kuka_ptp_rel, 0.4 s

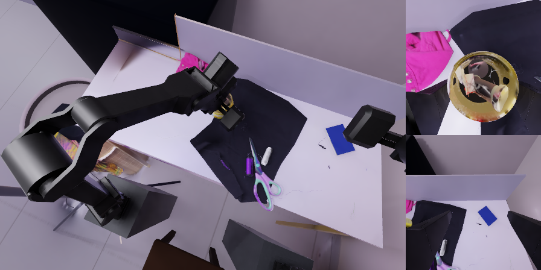R joints -1 71 74 -45 0 0, 353 -256 278, 74 -1 -67, -1 -100 0, 86. L joints -25 101 65 -24 0 0, 384 75 68, 44 -20 -87, -42 -91 0, 70. Camera 99 20 627, 30 11 -95, 37 -93 0

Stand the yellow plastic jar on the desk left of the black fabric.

R: GRIP(86.0)
L: PTP_REL {A1 14.53, A2 -14.56, A3 -17.33, A4 2.93, A5 0.27, A6 0.27}
L: GRIP(58.8)
